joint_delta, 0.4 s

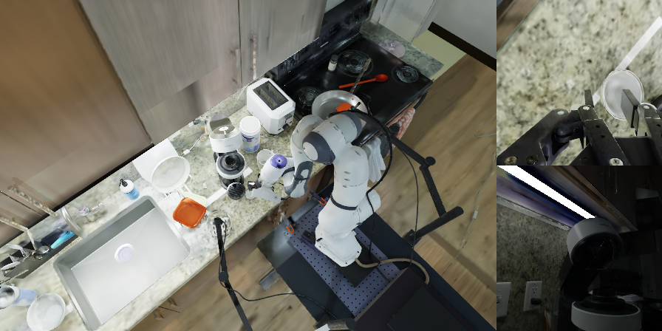R joints -10 22 9 -154 -60 190 104, 389 132 52, 15 22 -96, 70 66 26, 33. Camera -83 552 1556, 37 -29 -89, -63 -77 -1

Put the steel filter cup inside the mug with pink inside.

R600542413526521535488499
